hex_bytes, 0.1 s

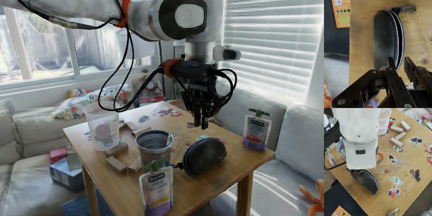R 100 268 533, 1 100 -6, -67 5 74, 22. Camera 398, -1 38 92, 100 3 0

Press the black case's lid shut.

8008058547E38027F1FFD
